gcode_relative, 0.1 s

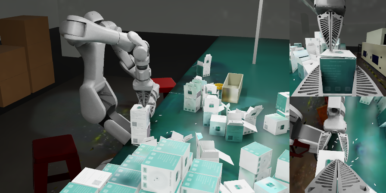R 356 -135 219, -6 30 -95, 98 20 0, 0. L 333 -122 155, 10 -99 -7, -99 -10 0, 100. Camera 909 -1670 861, -32 88 -34, 94 34 0

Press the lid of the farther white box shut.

T1 G91 G1 X-0.1 Y-0.1 Z-1.1
T2 G91 G1 X0.0 Y0.0 Z0.0 A0.0 B0.0 C0.0 S96.8
